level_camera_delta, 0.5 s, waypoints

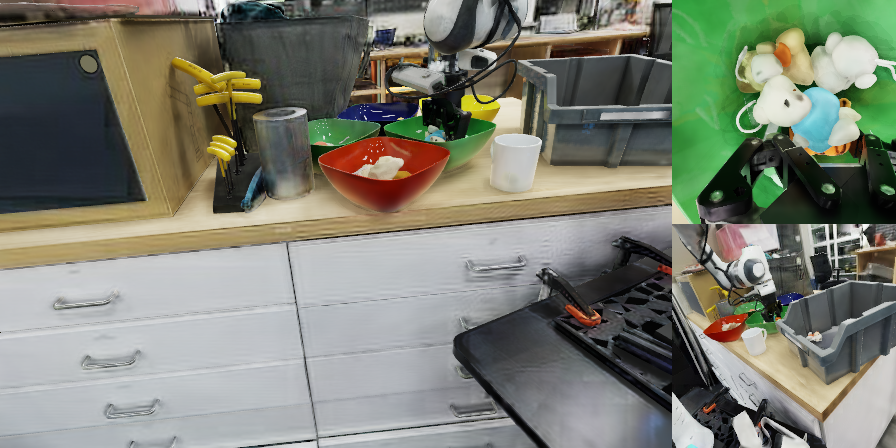R 220 276 835, -2 100 7, -38 -7 92, 56. Camera 305, -4 48 88, 100 7 0

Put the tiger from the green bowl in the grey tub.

R515440515501499501460
